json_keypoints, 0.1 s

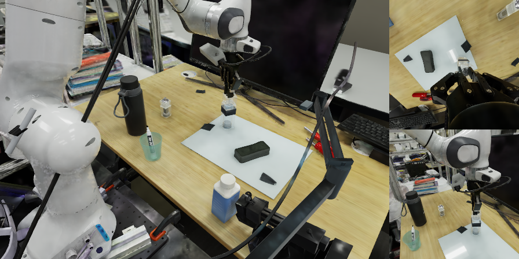R 626 18 170, -3 0 -100, 47 88 -1, 26. Camera -95 -460 645, 59 53 -60, 67 -74 0
{"arm": {"points": [629.0, 18.1, 290.0, 614.9, -2.0, 170.3, 636.4, 38.4, 169.8]}}

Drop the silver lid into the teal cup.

{"arm": {"points": [635.7, 19.2, 288.1, 625.5, 0.4, 168.1, 645.5, 38.0, 168.1]}}
